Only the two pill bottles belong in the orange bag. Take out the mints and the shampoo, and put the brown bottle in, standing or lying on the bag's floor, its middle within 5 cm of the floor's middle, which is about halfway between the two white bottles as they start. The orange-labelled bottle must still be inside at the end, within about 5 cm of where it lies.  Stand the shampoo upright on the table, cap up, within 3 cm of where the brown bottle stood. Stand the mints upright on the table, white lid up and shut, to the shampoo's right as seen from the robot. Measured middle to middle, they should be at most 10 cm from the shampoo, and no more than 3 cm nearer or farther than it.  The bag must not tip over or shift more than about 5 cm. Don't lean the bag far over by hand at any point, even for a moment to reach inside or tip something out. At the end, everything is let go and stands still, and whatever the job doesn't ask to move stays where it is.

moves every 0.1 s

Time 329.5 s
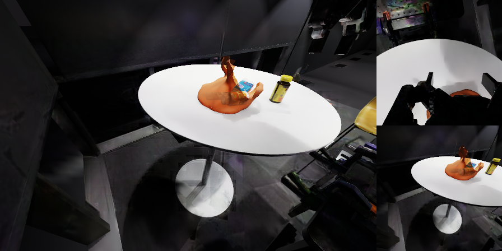C538 R578512328501598481405495469087e649410252

R500503515498505501481
R501506529497509503481
R501509543495513504484
R499508540495512504495
R497509543495513504500
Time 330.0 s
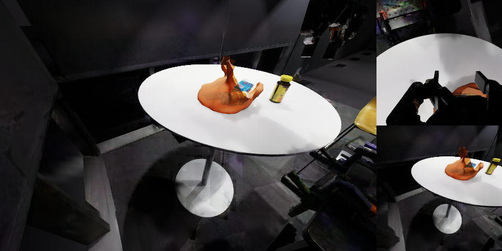C538 R580514337497597478403492479068e646410257

R495509546495514505500
R495509550495515506500
R495507542495513505500
R496507544495513504500
R495508546495514505500
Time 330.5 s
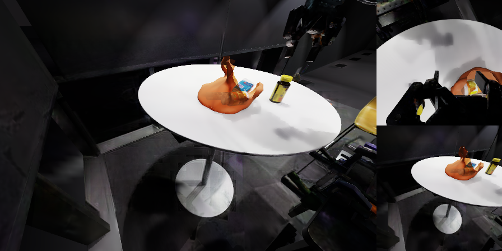C538 R581518351488596474401486494068e641411269

R495508550494515505500
R496506541495513504500
R497507543495513504500
R497507544494514504500
R497506548493515505500
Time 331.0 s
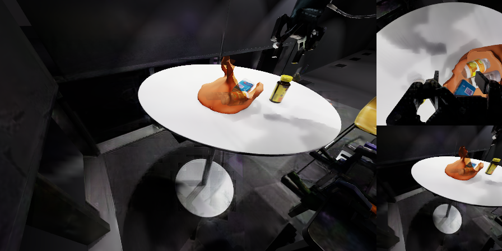C538 R581521366478593472402481510068e637414281

R498505540494512504500
R498506541493512504500
R497506543493513504500
R496506547493515504500
R497505539494512503500
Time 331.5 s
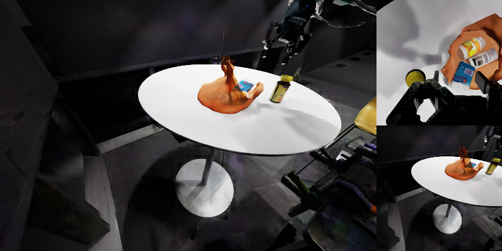C538 R581525381469591471406477526068e634420293

R496510539493513504500
R494513539492515505500
R493515539492516505500
R492519532492516505500
R490520524492515505500
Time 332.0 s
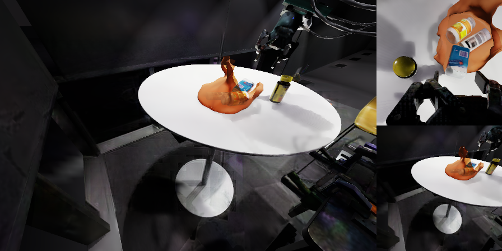C538 R580530392461587471413475542068e632426303

R489518517493514505500
R490515514494512504500
R492509512496510503500
R493506510498508502500
R493505508498507502500
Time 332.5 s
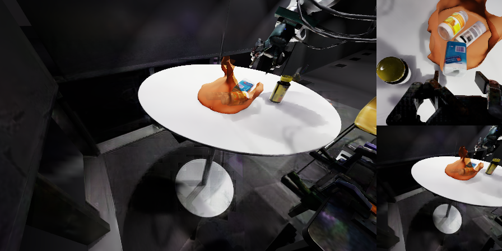C538 R578537395454583470420475554068e631431308

R493505506499507502500
R493506504499507502500
R493507503499507502500
R493507501498506502500
R495505500499505502500
